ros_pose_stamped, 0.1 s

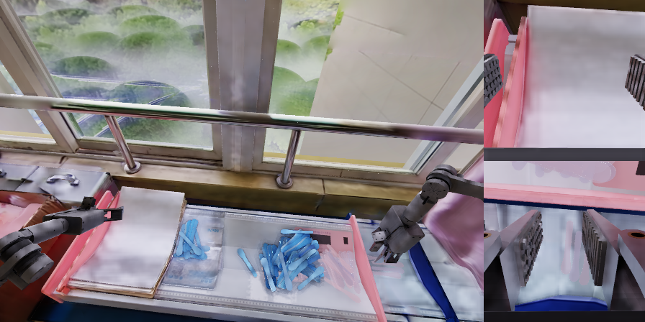R 409 -445 81, -2 -1 -100, 100 3 -2, 29. L 481 439 161, 72 0 -69, 0 -100 -1, 81. Base. Camera 58 4 808, 72 1 -69, 4 -100 3
right_pose: {position: {x: 0.4087, y: -0.4448, z: 0.0813}, orientation: {x: -0.698, y: -0.716, z: 0.011, w: 0.005}}
right_gripper: {position: 0.0292}
left_pose: {position: {x: 0.4810, y: 0.4391, z: 0.1606}, orientation: {x: -0.920, y: 0.003, z: -0.392, w: 0.003}}
left_gripper: {position: 0.0806}
base: {forward: 0.0000, left: 0.0000, turn_left: 0.000}

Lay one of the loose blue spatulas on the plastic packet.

right_pose: {position: {x: 0.4074, y: -0.4372, z: 0.0824}, orientation: {x: -0.688, y: -0.725, z: 0.014, w: 0.002}}
right_gripper: {position: 0.0297}
left_pose: {position: {x: 0.4809, y: 0.4391, z: 0.1606}, orientation: {x: -0.920, y: 0.003, z: -0.392, w: 0.003}}
base: {forward: -0.0002, left: -0.0001, turn_left: 0.000}
